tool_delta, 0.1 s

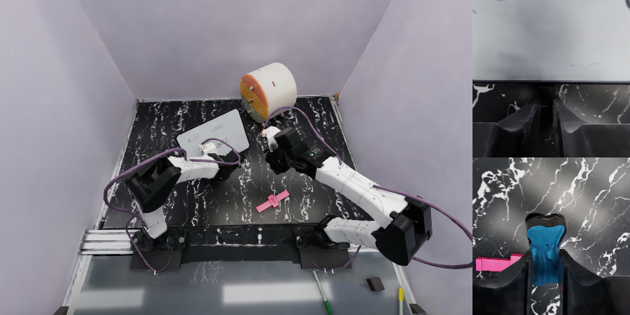R 144 693 377, -31 80 52, 80 -8 59, 20. L -106 830 413, -35 72 60, 86 0 51, 13. Camera 851, 0 86 51, 100 0 0

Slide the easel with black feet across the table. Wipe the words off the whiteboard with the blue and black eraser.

R508504493495508504489 L487519486496500504487
